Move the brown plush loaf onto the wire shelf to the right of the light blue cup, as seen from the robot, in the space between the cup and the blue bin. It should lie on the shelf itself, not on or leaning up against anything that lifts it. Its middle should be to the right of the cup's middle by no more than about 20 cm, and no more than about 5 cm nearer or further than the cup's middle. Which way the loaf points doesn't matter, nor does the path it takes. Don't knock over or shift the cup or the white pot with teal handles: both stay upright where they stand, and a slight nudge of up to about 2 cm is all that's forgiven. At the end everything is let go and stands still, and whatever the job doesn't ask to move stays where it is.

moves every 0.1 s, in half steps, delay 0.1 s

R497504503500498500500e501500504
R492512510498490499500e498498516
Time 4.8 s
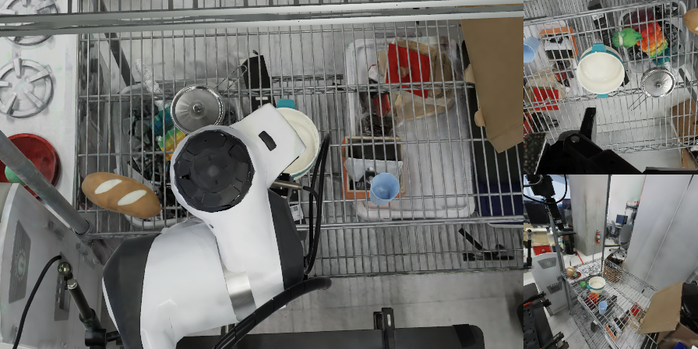C574 R492754321501597522401499510088e521673191

R482528521497480497500e497498537
R468546535495466496500e495496562
R454564551493454495500e492498588
R442584562491444495500e492502612
R432600571491436497500e491508633
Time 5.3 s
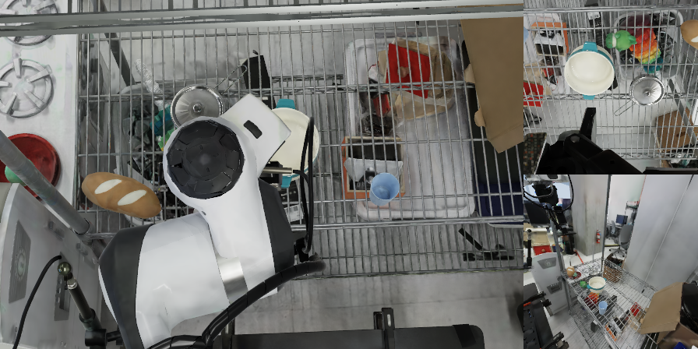C574 R487762325499598520400501490088e520673200

R424616575490428499500e490518647
R418630575489424500500e490528658
R410640572490420503500e491540662
R408648567491418507500e492554665
R404652559494418511500e495566662
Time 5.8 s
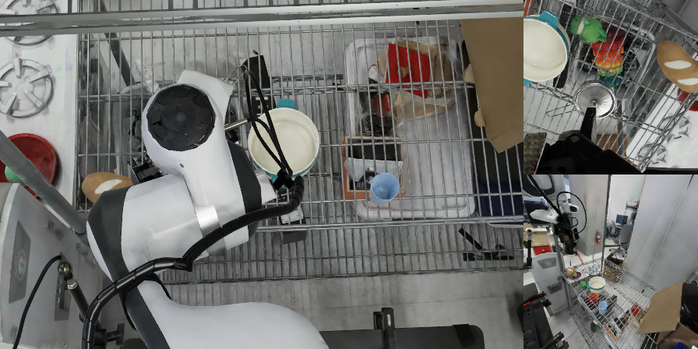C574 R472787335492599511416500445088e519677224

R406652554495420515500e500576655
R407648545498424518500e501584647
R410642538500428519500e503590635
R415632531501434522500e506592621
R421620525503440522500e507590606
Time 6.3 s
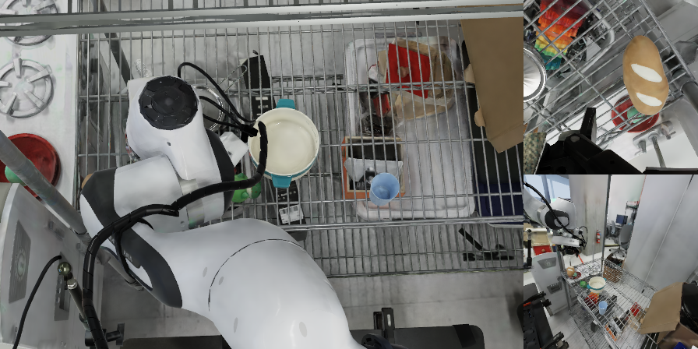C574 R456815339480598501452491413088e518690249

R431604520503450520500e506584589
R441586515504458518500e507574570
R453564513505468517500e506560553
R467538514504478512500e506542536
R483516513504486508500e508524520
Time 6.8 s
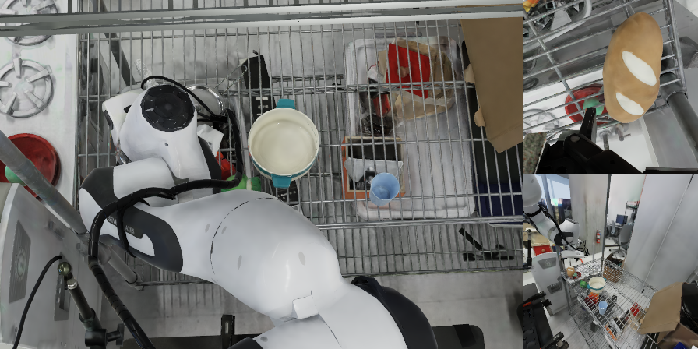C574 R446833340471596496476489404088e518702262

R492502512502492505500
R497494509503496503500
R499494508
R501494504
R501496504
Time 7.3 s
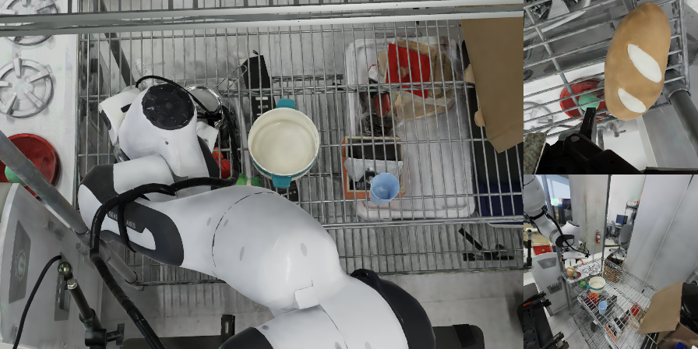C574 R444833341470595496478489403088e518704264

R501498503
R501498503
hold
hold
hold
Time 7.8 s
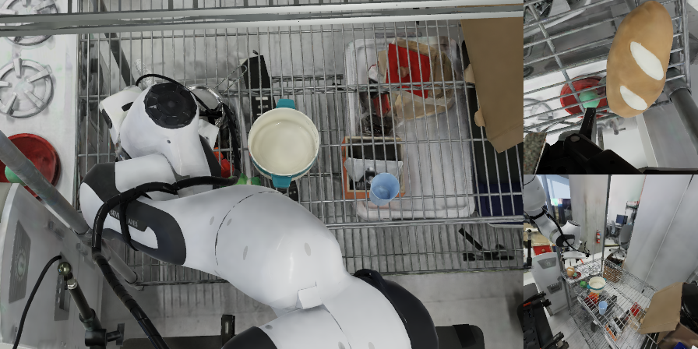C574 R444833342469595496479489403088e519705264

hold
R497526501500502500500
R492548504500506500500
R488570504500506500500
R483582505
R479588505
R476588508
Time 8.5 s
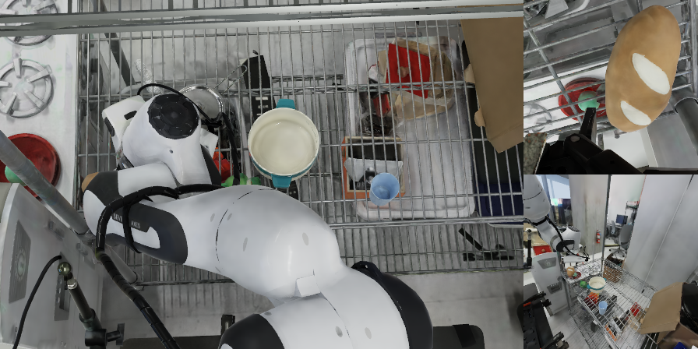C574 R443843341468595496478489403088e518711268

R475578510
R477570511499504496500
R481554510499504496500
R487542512500504494500
R492528512502504494460
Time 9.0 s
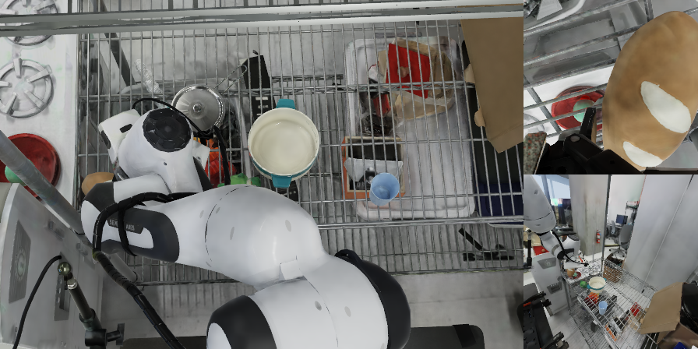C574 R438855340467594496479488403088e515719272

R494520511502504494460
R497512508502504494460
R502508507500506494460
R502506507500506494460
R504506506500504494460
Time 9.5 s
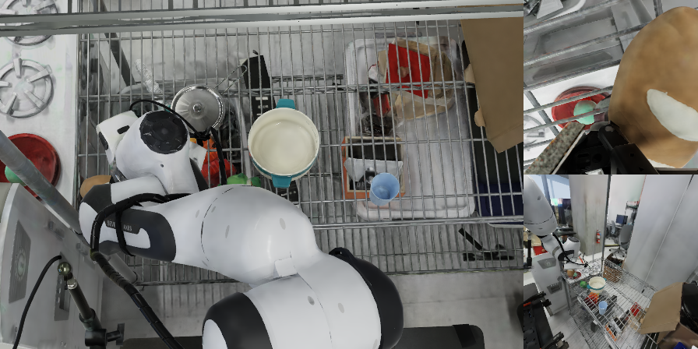C574 R437857341467594497478489403050e513721273

R506490502500504494460
R508472503500504494460
R520428503500504494460
R533386503500502494490
R555356501498502495490
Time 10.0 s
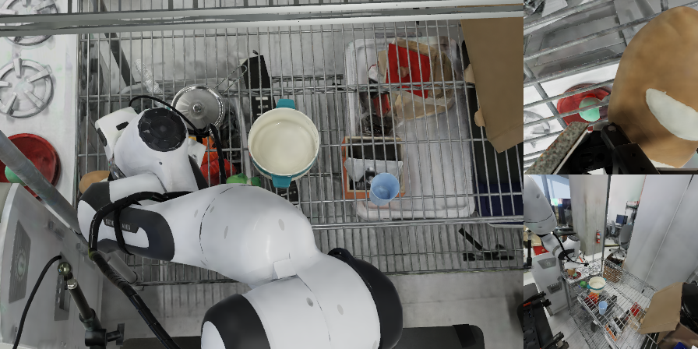C574 R437852344467594499477491403050e514718271

R575340491496502494490
R567380479493502495490
R549426469492502497490
R524468462492502499490
R507490462494500500490
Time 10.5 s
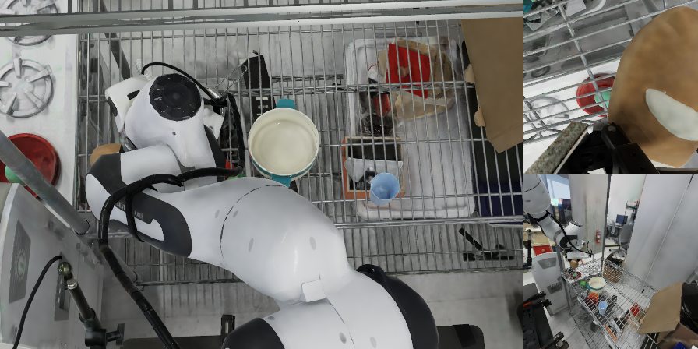C574 R447833347470595500476492403050e519707265

R501496467493500502490
R502492475
R504488484
R506486489
R506488494
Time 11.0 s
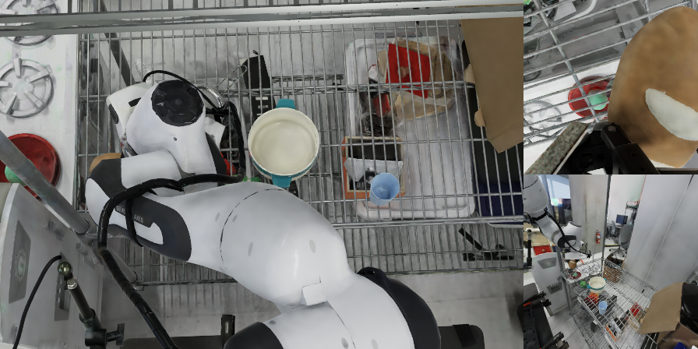C574 R446833344469595497476490403050e519705264

R506492496
R503498499
hold
R497504501
R497504503
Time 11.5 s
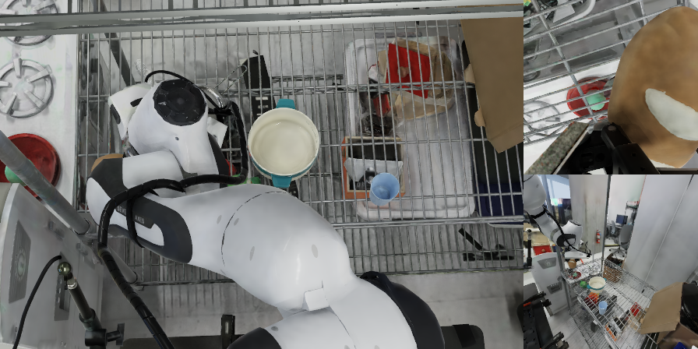C574 R447832343469595497476489403050e521703263

R497504503
R497504503
R497504503
R497504503
R497504503
R497504503
R522502504500506500490
R547500506500512500490
R576498508500518500490
R595494507503522499490
R599490502503522499490
R601486498503522497490
R599484495503522497490
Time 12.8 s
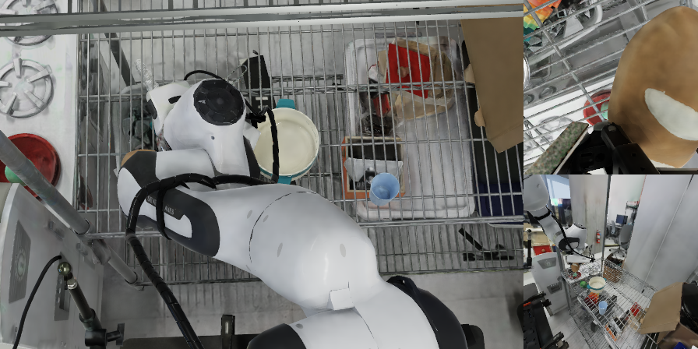C574 R462833345468595499465487407050e526702262

R593482495505522498490
R596484494505522498490
R598486495505522498490
R596486494503520497490
R598488495503522497490
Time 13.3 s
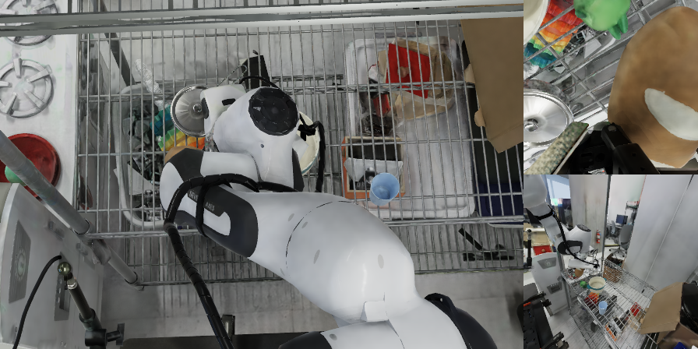C574 R480833346468595503452487413050e532698258

R599488497506522496490
R596488498506522496490
R599488497504522495490
R601488498504522495490
R598488499504522495490
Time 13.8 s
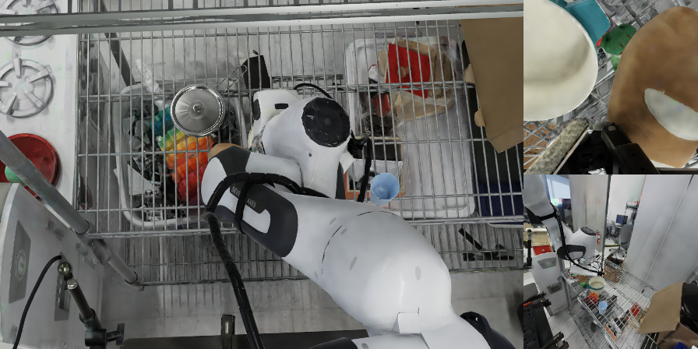C574 R497833346469595507441487420050e538696255

R599488497504522495490
R601488498504522495490
R596488498504522495490
R598488499504522495490
R598488499503522497490
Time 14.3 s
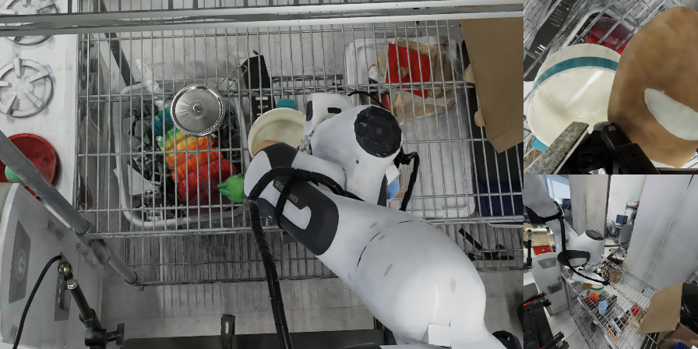C574 R515832347471595512430487429050e543695252

R596488500503522497490
R598488499504522495490
R600488500504522495490
R594488500504522495490
R596488500504522495490
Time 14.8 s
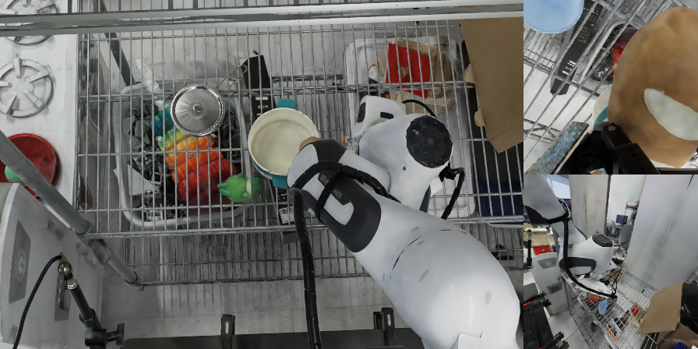C574 R533832347473595516421487440050e548694250

R597488501503522497490
R594488504503522497490
R597488507503522497490
R598488510501522496490
R594490510501522496490
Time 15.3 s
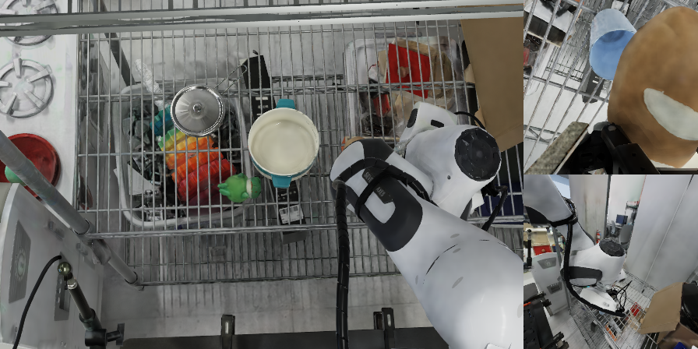C574 R550832347476595520414488451050e552694248

R594490510501522496490
R594492510501524498490
R591494511500524500490
R593504512500522500490
R593514512499520502490
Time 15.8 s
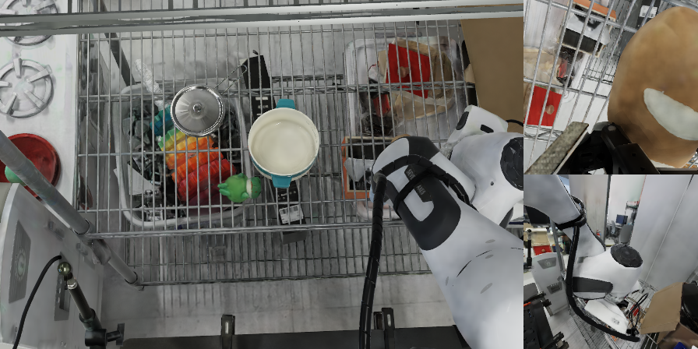C574 R568831347480595524408490462050e556695247

R588520515499516502490
R576544514499512502490
R565564515499508502490
R552574514
R537586515
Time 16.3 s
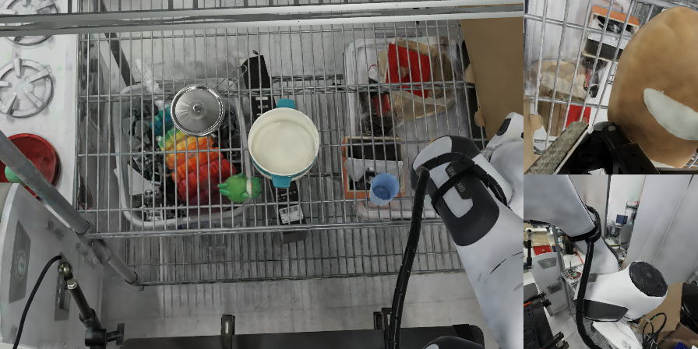C574 R581838347480595524406488469050e562701249

R526590516
R519586518
R515580518
R515564516
R514550515
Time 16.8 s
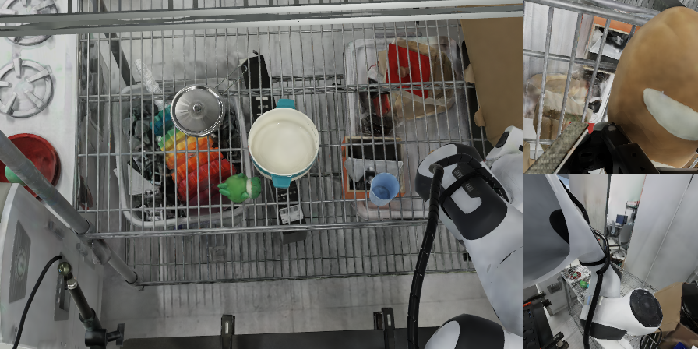C574 R583853347479595524406487469050e567710254

R514534515502500494490
R514522515502498494490
R512510513502498494538
R510506512502498494538
R509504510500500494538
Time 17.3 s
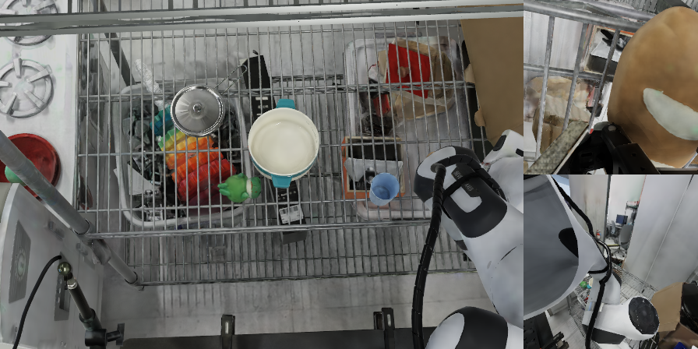C574 R583856348479595524406487469058e568714256

R509502510500500494530
R510492508500500494520
R508480507500500494511
R509440505
R507400505
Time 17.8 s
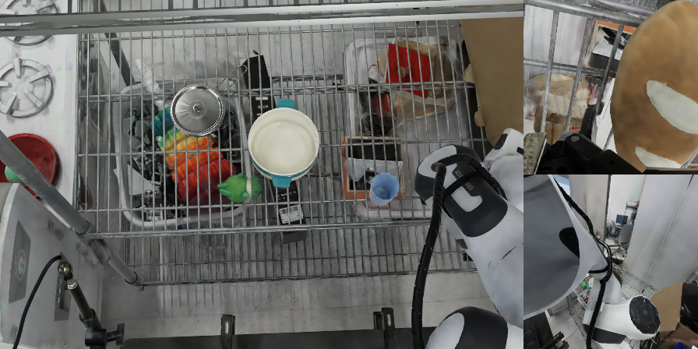C574 R584855349479595525406488469088e567711255

R503366499
R499346491
R493384483
R492430476494502498500
R492472474494502498500
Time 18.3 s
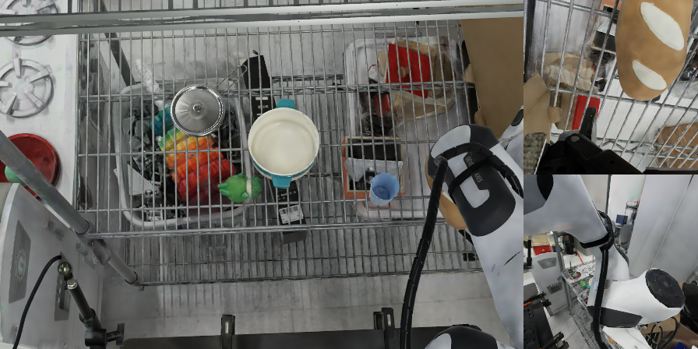C574 R585833352480594526406489467088e563702250

R495498477494504498500
R498504482496504499500
R500500487496504499500
R503496491
R504494495
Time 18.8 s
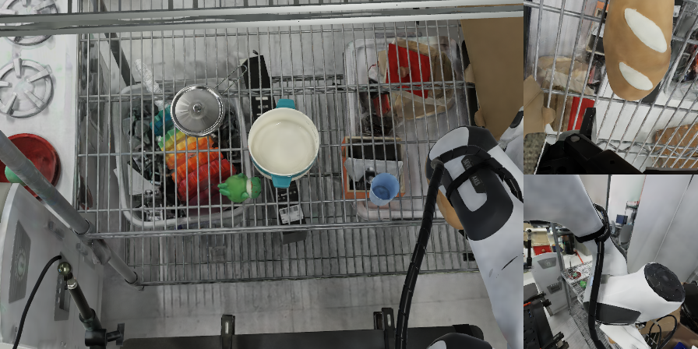C574 R584834350480595525406488468088e562700249

R503494497
R503494499
hold
hold
hold
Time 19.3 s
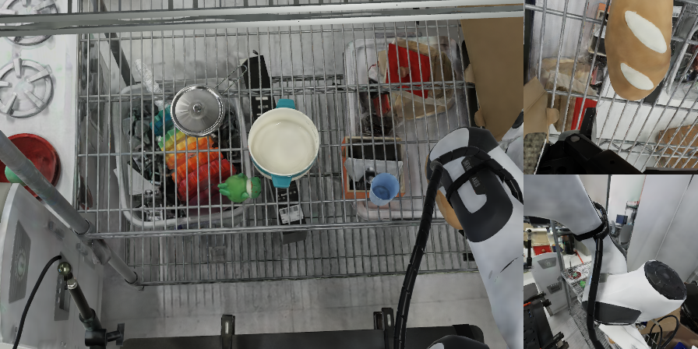C574 R584832349481595525406489469088e561699248

hold
hold
hold
hold
hold
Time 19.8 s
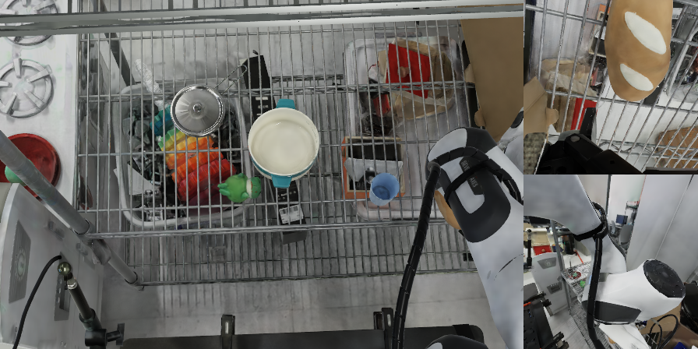C574 R584833349481595524406489468088e561699248

hold
hold
hold
hold
hold
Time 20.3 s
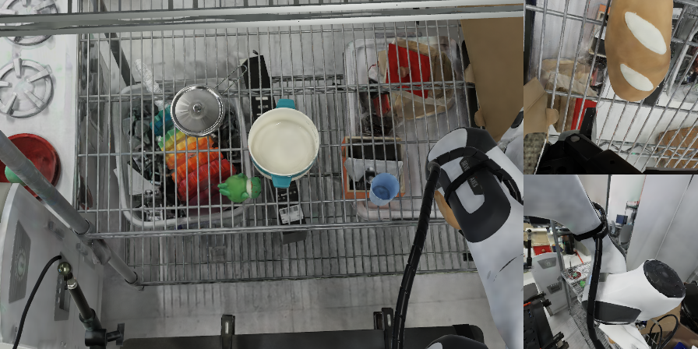C574 R584833349481595524406489468088e561699248

hold
hold
hold
hold
hold
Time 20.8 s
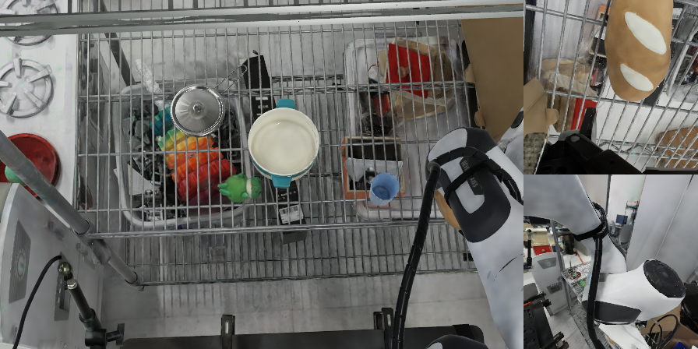C574 R584833349481595524406489468088e561699248

done
